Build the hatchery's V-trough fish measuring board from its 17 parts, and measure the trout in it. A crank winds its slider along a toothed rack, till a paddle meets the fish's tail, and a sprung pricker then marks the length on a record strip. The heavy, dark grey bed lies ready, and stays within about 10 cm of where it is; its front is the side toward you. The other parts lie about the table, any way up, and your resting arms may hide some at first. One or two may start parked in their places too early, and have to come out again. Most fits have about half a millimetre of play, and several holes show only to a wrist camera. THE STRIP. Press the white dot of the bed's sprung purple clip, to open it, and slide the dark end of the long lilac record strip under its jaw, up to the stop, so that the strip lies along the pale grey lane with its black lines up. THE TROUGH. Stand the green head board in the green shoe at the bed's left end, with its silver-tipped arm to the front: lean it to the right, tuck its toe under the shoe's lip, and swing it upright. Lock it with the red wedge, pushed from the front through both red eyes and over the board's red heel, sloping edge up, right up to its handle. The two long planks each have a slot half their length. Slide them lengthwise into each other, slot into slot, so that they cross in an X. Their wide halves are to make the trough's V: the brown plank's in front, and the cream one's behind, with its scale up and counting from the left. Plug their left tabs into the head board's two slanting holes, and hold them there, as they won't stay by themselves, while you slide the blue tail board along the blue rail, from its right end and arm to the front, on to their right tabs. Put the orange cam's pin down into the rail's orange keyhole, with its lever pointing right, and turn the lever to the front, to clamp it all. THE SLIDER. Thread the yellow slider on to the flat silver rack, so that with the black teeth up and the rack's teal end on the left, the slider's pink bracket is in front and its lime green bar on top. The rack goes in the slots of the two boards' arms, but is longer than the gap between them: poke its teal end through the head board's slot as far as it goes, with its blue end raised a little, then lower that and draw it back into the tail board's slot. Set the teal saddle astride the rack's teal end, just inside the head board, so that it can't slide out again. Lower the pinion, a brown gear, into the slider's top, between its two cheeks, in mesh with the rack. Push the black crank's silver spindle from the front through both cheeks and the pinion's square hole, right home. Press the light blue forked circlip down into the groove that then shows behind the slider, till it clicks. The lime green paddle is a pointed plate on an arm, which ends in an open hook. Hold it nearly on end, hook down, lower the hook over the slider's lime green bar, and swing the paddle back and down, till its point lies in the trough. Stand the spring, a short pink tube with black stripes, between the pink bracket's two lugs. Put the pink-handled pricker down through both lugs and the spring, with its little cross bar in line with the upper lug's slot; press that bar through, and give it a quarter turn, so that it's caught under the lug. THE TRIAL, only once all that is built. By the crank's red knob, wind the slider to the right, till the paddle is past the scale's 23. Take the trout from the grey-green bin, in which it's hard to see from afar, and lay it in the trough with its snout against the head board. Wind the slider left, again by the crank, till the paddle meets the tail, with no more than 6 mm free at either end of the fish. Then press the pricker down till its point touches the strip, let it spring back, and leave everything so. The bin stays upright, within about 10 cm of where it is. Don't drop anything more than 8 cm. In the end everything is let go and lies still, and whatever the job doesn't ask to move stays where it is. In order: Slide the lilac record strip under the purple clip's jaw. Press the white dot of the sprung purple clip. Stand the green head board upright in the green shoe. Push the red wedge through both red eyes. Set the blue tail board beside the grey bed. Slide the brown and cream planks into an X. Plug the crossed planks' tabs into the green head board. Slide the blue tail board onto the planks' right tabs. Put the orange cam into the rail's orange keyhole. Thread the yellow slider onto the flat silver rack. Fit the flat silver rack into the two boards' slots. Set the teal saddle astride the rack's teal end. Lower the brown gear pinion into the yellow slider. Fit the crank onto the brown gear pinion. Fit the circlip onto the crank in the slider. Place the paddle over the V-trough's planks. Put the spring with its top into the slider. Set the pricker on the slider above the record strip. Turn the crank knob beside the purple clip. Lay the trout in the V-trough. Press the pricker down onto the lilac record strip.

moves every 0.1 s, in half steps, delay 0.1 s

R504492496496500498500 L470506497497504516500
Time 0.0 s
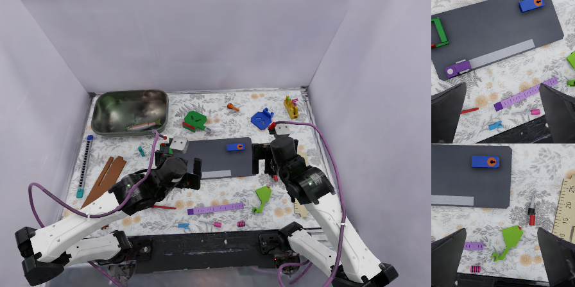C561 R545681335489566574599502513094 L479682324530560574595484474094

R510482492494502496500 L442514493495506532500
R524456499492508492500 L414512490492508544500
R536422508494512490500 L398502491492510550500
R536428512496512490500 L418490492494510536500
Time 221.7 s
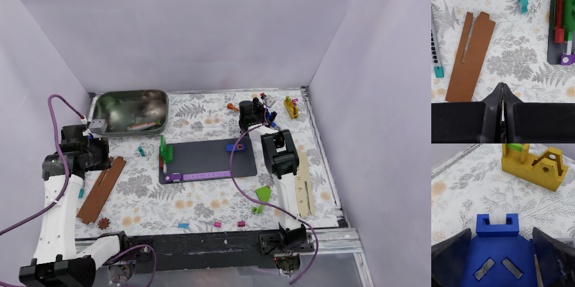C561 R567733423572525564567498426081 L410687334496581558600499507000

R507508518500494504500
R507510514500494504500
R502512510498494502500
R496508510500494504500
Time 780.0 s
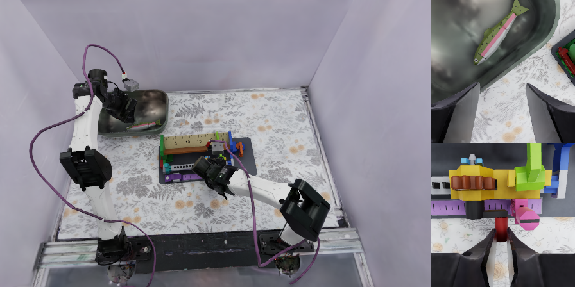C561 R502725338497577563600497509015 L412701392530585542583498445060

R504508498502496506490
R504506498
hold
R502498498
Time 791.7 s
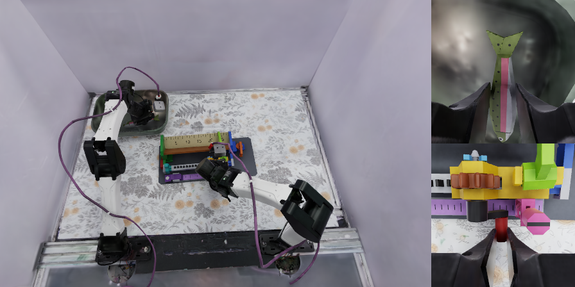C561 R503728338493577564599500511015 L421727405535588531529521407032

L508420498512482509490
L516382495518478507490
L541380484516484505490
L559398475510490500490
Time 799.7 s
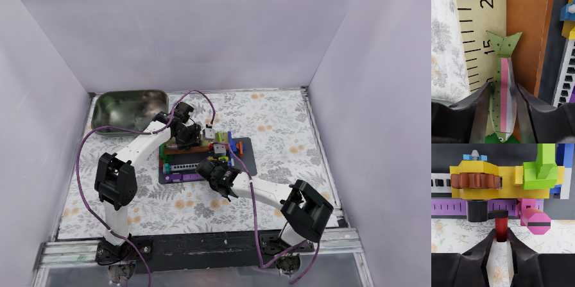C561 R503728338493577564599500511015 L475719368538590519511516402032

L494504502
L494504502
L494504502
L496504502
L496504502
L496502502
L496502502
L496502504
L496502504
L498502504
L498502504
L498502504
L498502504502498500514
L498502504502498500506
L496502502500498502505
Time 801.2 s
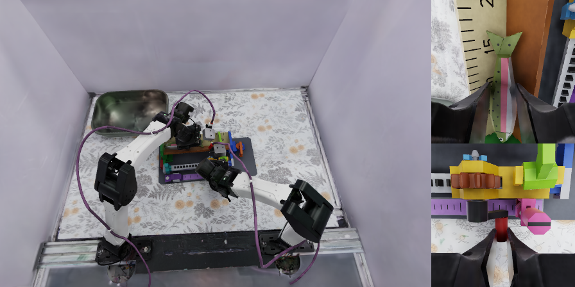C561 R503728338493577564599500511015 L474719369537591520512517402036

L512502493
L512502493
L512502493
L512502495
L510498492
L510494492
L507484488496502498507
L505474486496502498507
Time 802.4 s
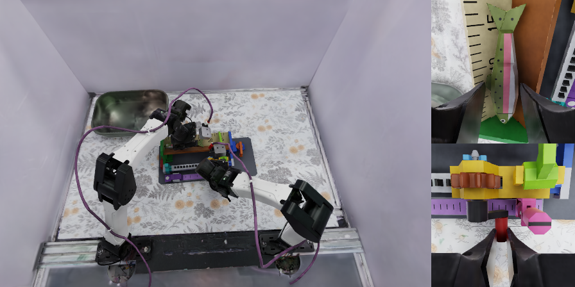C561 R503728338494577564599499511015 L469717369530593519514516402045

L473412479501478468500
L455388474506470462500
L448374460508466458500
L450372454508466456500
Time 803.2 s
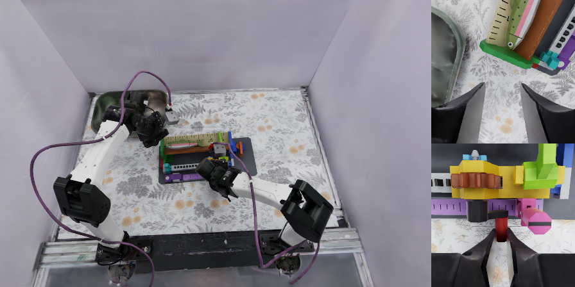C561 R503728338494577564599499511015 L443696362534588533550514414045

L471404425512470458500
L475404425514472459500
L498428446514484467500
L523450469509496472500
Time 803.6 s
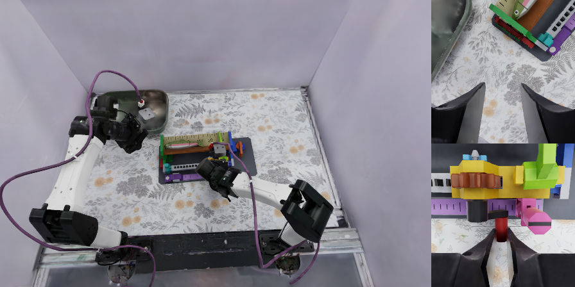C561 R503728338494577564599499511015 L430684352534583544568511427045

L543474486507506476500
L546486494503510478500
L546486496505510480500
L546482498507512480500
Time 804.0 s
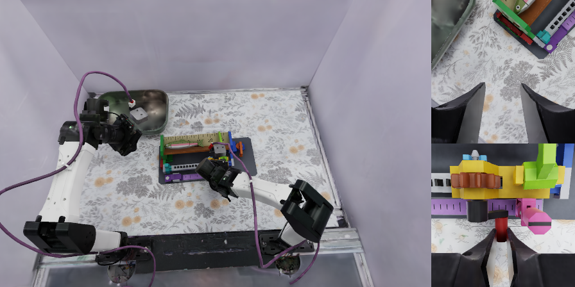C561 R503728338494577564599499511015 L429682349534582546571510431045

L540482500507510482500
L534482502509510484500
L526482503509508488500
L518484503508506492500
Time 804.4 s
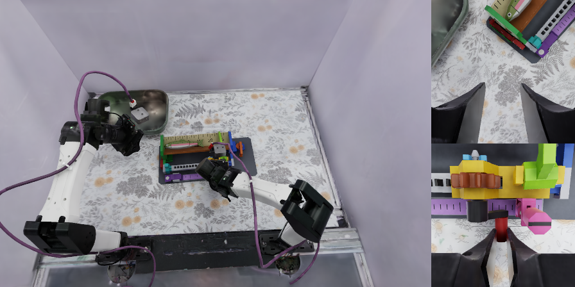C561 R503728338494577564599499511015 L432681349540579546570505429045

L508490502504502496500
L502496502
hold
L496502502
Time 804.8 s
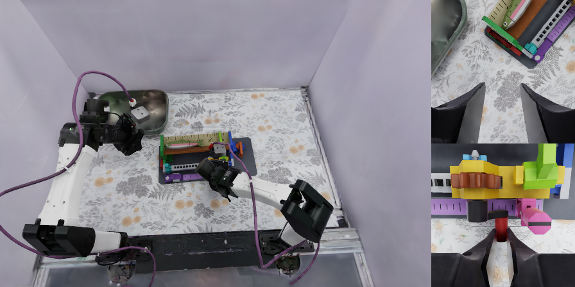C561 R503728338494577564599499511015 L434679349544577547569505428045

L496502502
L496502502
L496502502
L496502502
L496502502
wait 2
R500496498500500498490
R500494496
R500484494
R498476492500502496490
R492464492
R488454493
R474450493
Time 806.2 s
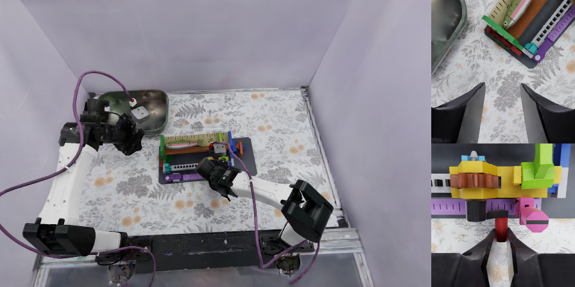C561 R503726338495577563599498510015 L434680349543577547569505428045

R464448490
R456454490
R453460488
R447468488500502500490
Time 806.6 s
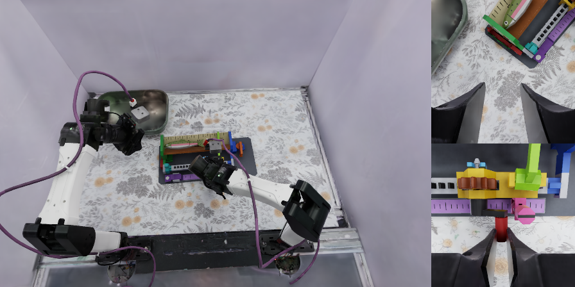C561 R498720338495577564599498510015 L434680349543577547569505428045

R443470487
R437476487
R433482487
R430490489500500506490
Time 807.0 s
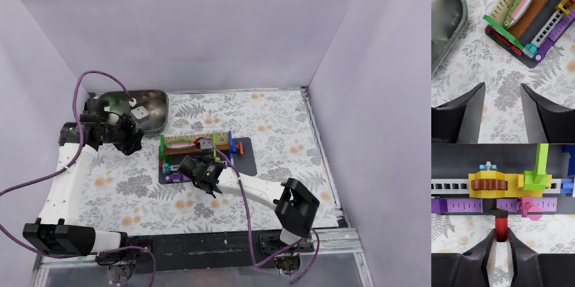C561 R491716337497576564599496510015 L434680349543577547569505428045

R428500489500500506490
R434508491
R438512491
R456512494
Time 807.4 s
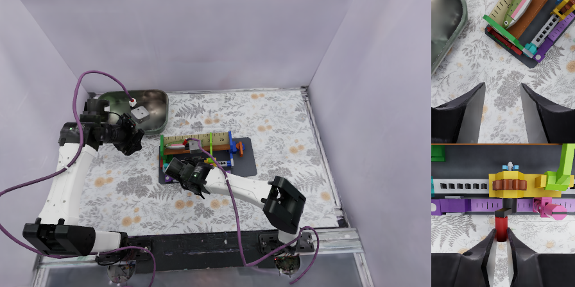C561 R480717336494576564599499510015 L434680349543577547569505428045

R468512495
R476510495
R476510493
R480508495
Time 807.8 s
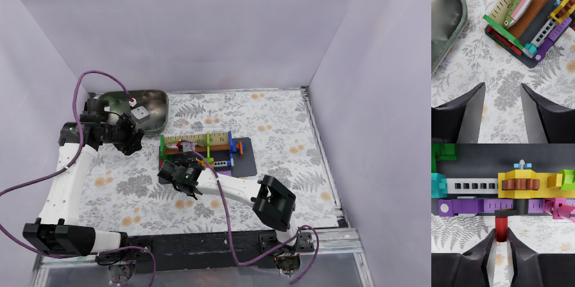C561 R475719335493576564599500510015 L434680349543577547569505428045

R484508495
R486508495
R484510495
R488506495
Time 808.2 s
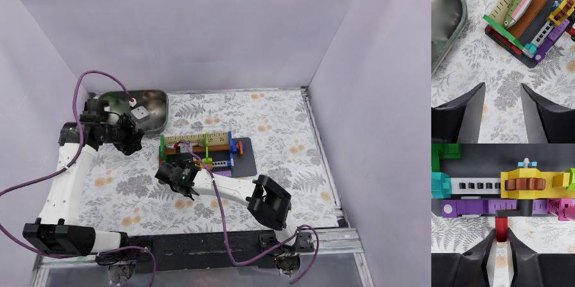C561 R472721335494576564599500510015 L434680349543577547569505428045

R490506496
R492506496
R492504496
R494502496
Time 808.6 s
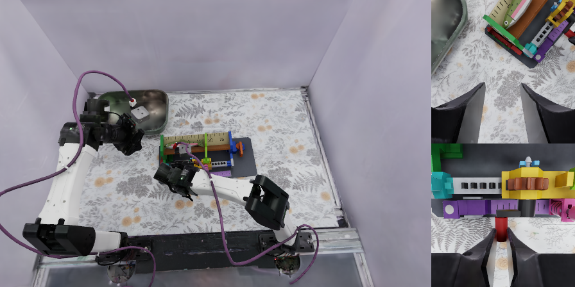C561 R471722335494576564599500510015 L434680349543577547569505428045

R496500496
R496498496
R498498496
R498498496
R498496496
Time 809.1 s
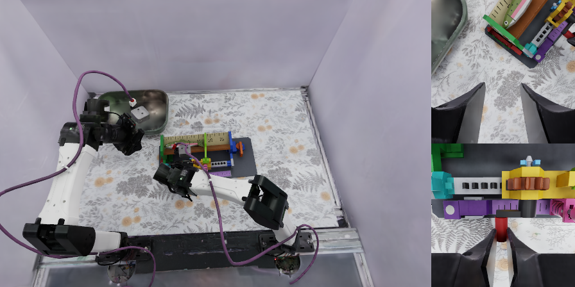C561 R471723335494576564600500510015 L434680349543577547569505428045

R500496496
R500496496
R500496496
R500496496
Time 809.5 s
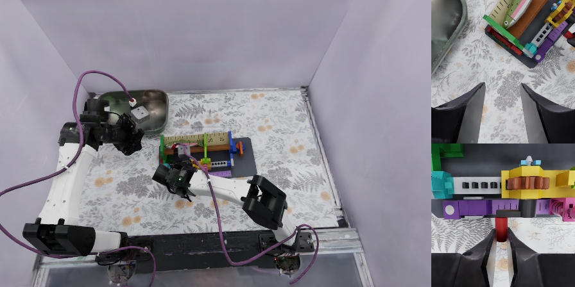C561 R471723335495576565600499509015 L434680349543577547569505428045

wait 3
R498500500
R494502500
R492506500
R492508500
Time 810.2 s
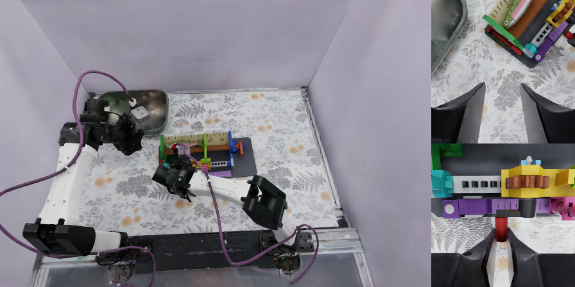C561 R471723335495576565600499509015 L434680349543577547569505428045

R490512500
R490514500
R490512500
R492510500
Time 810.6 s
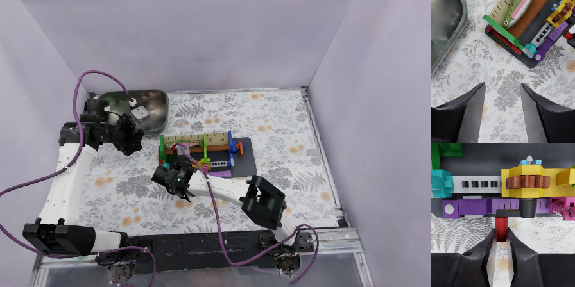C561 R471723335496576565600498509015 L434680349543577547569505428045

R492510500
R492510500
R492510500
R492510500
R492508500
R494508500
R496504500
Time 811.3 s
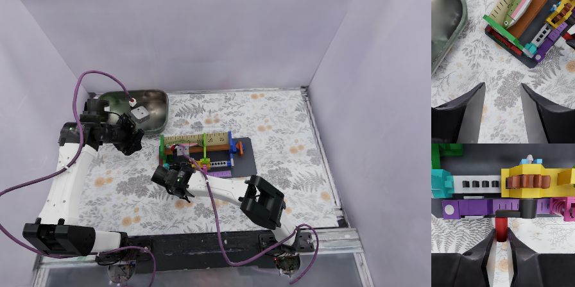C561 R470724335496576565600498509015 L434680349543577547569505428045

R496504500
R496502500
R496502500
R496502500
R496502500
R496502500
R496502500
R496502500
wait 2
R496502500500498502516
R498502500500498502516
R498502500498498502515
R510502498
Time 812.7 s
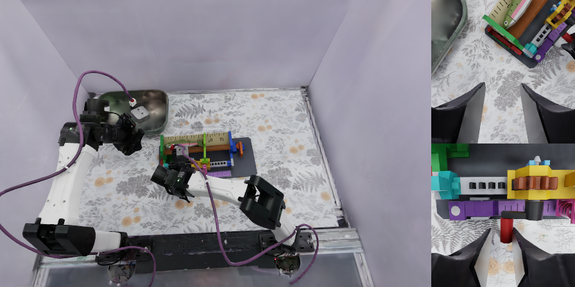C561 R468724335493576565600501510029 L434680349543577547569505428045

R512500497
R512500497
R512500497
R518492491498502492500
R525484483498502490500
R519460475500502492500
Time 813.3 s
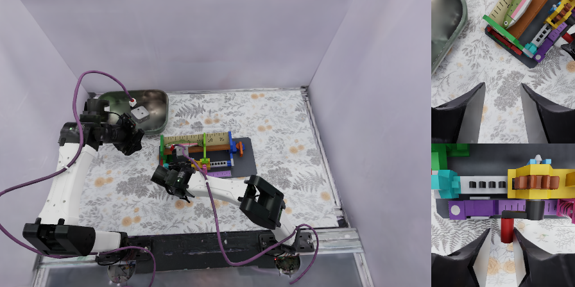C561 R469725335493576564600500510030 L434680349543577547569505428045

R511434470
R525420479492506500470
R542410494482510503470
R562408509472518507481
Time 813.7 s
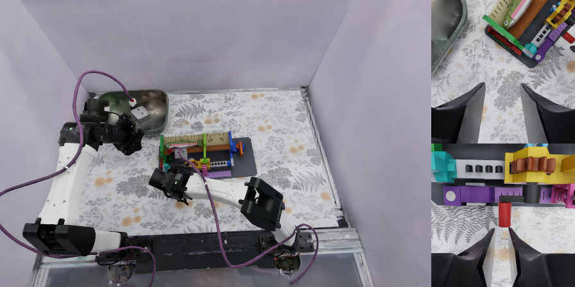C561 R470722330496579561599496512010 L434680349543577547569505428045

R573404517466524508500
R557414513462526506500
R544430498458526500500
R526434507460520506500
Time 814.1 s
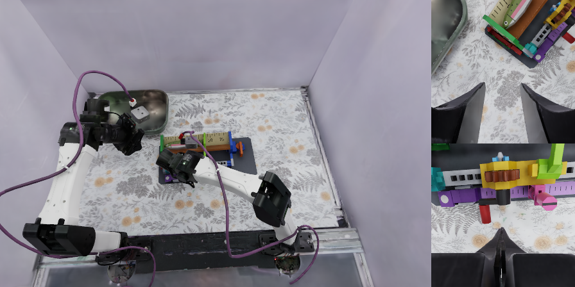C561 R477712335498588548600501502000 L434680349543577547569505428045

R519446521460518508500
R543478532460518506500
R557494533464518506500
R559506519470514505500
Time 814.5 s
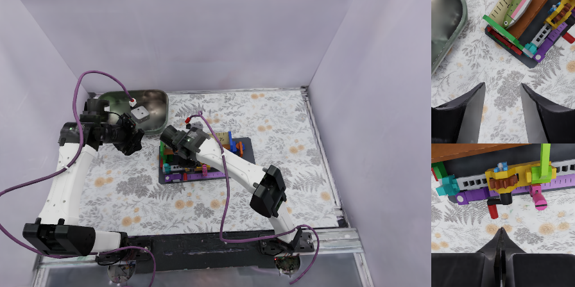C561 R478704341495594533599509492000 L434680349543577547569505428045

R548512506476508501500
R540516496480504497500
R534514494484502495500
R534512496488504495500
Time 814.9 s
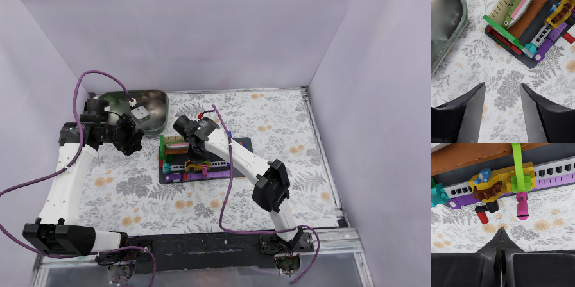C561 R484706344494597523598510485000 L434680349543577547569505428045

R534510498490504496500
R532510497492504494500
R528504501494504496500
R526502503496504498500
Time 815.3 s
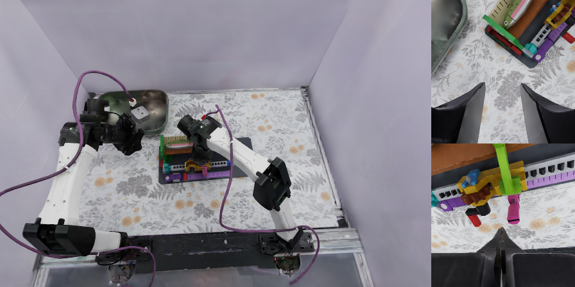C561 R487709344495598518598508482000 L434680349543577547569505428045

R526502503496504498500
R522498503
R514490503
R510488502
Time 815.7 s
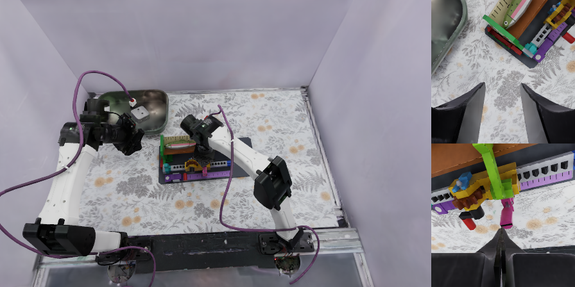C561 R489711344497599515598506481000 L434680349543577547569505428045

R510488500
R510488502
R510488500
R506486502
R504488500
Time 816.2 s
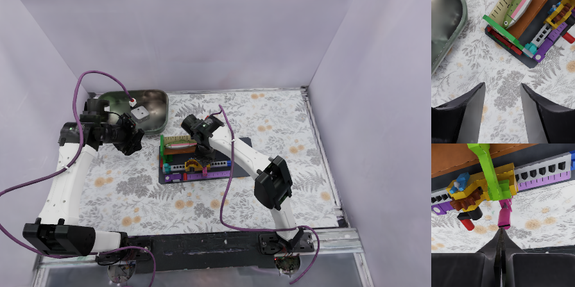C561 R490711344497599515598506480000 L434680349543577547569505428045

R502492500
hold
hold
hold
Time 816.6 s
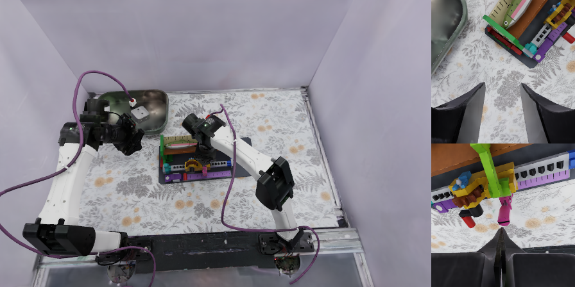C561 R490710344496599516598507481000 L434680349543577547569505428045

hold
R500506504
R500510508502500498500
R502514508
R502520506
R502524506
R500522508
R498516508
R498514510
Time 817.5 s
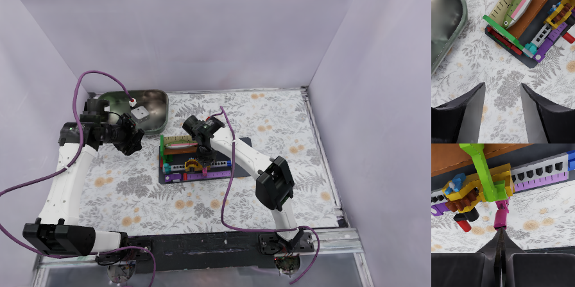C561 R491713344497599515598506481000 L434680349543577547569505428045

R500514508
R500514508502500498500
R502518506
R502522506
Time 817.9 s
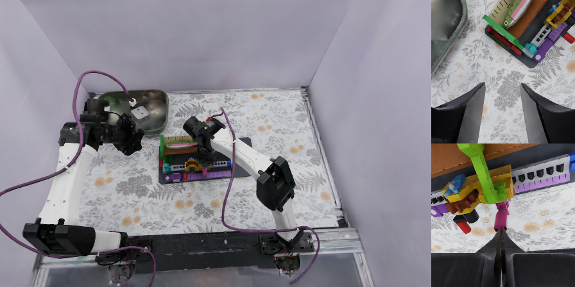C561 R491713344497599516598506481000 L434680349543577547569505428045

R504522506
R504520506
R502516506
R502514506
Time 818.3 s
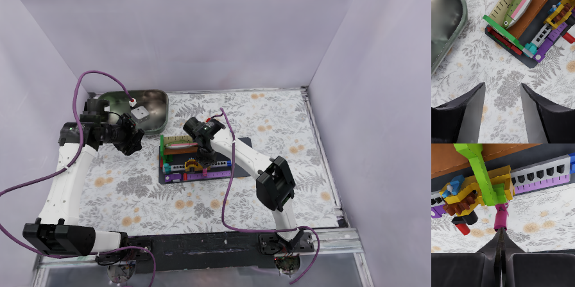C561 R491714344497599516598506481000 L434680349543577547569505428045

R502514506
R502514506
R502512506
R502510506
R502510504
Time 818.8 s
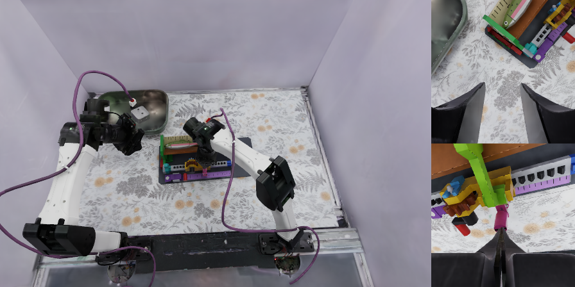C561 R491715344497599516598506481000 L434680349543577547569505428045

R502510504
R502510504
R502510504
R502510504
R502510504
R502510504
R502510504
R502510504
R502510504
R504512502500500496500
R504514502
R506516502498502494500
R506520502498502494500
R506518502498502494500
R506518502498500494500
R506518502498502494500
R506518502498502494500
R506518502498502494500
R506518502498502494500
R506518502498502494500
R506518502498502494500
R506518502498500494500
R506518502498502494500
R506518502498502494500
R506518502498502494500
R506518502498502494500
R504514502
R502508502498502498500
R500500502
R500494502500502500500
R500488502
R500484502
R502478500
R502474498498502498500
R500458502500502500500
R496446502
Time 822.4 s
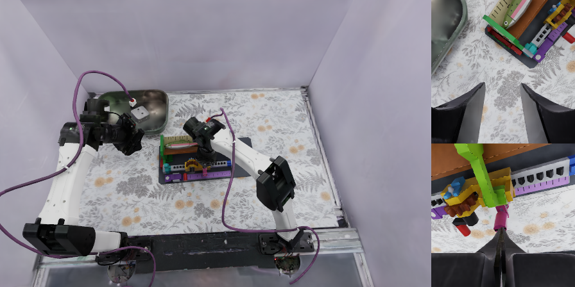C561 R491713345497598517598506481000 L434680349543577547569505428045

R522446511500500504540
R545446516500498508540
R548460508498498508540
R560450501500498510522
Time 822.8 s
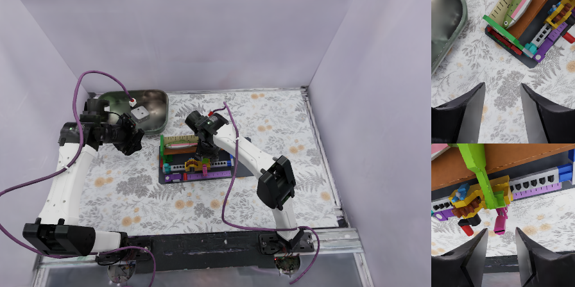C561 R495710349498598520598507479040 L434680349543577547569505428045

R556440493503496514518
R562434491505496516510
R566430501507500522500
R566430507507502524500
